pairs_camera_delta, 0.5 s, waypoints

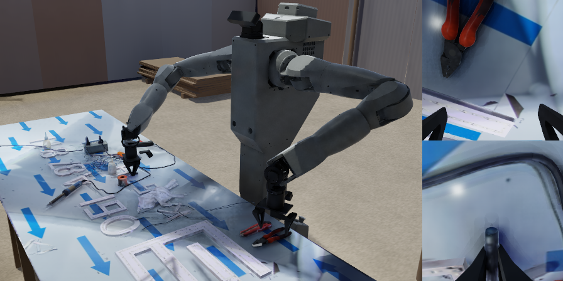R -384 161 2079, 0 94 35, 43 32 -85, 10. L 213 299 1449, 0 94 34, 85 18 -50, 89. Base. Head 0 54. Camera 877, 0 -94 -34

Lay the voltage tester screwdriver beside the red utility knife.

R: position x=+9 y=-1 z=-7 rotation rx=-0.1 ry=+0.3 rz=-0.3 grip=-10 | L: position x=+0 y=+0 z=+0 grip=+1 | base forward=+0 left=+0 turn_left=+0.0
